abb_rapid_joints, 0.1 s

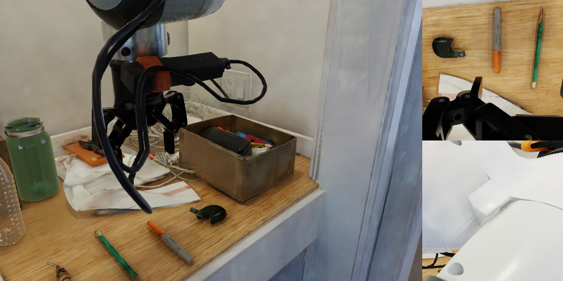R joints 20 13 -12 -124 0 137 18, 559 82 173, 0 0 -100, 13 99 0, 89. Camera 141 387 424, 62 -69 -39, -74 -67 0
MoveAbsJ [20.3,13.2,-12.1,-123.9,0.3,137.1,17.6], vmax, fine, tool0;
g_MoveTo 89.2;

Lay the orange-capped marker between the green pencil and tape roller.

Stop;
